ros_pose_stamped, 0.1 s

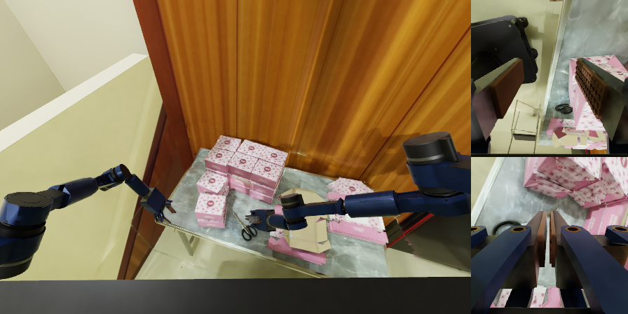R 458 -64 201, 46 42 -78, 85 3 52, 3. L 477 307 176, -10 -35 -93, 98 -19 -3, 49. Base. Camera 19 0 1084, 68 0 -73, -1 -100 0
right_pose: {position: {x: 0.4584, y: -0.0640, z: 0.2011}, orientation: {x: 0.617, y: 0.715, z: 0.327, w: 0.042}}
right_gripper: {position: 0.0027}
left_pose: {position: {x: 0.4767, y: 0.3071, z: 0.1764}, orientation: {x: 0.755, y: 0.629, z: -0.152, w: 0.107}}
left_gripper: {position: 0.0492}
base: {forward: 0.0000, left: 0.0000, turn_left: 0.000}

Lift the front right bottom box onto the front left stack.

right_pose: {position: {x: 0.4605, y: -0.0630, z: 0.1981}, orientation: {x: 0.614, y: 0.715, z: 0.330, w: 0.046}}
right_gripper: {position: 0.0045}
left_pose: {position: {x: 0.4706, y: 0.3014, z: 0.1777}, orientation: {x: 0.753, y: 0.629, z: -0.155, w: 0.112}}
left_gripper: {position: 0.0509}
base: {forward: 0.0000, left: -0.0001, turn_left: 0.000}
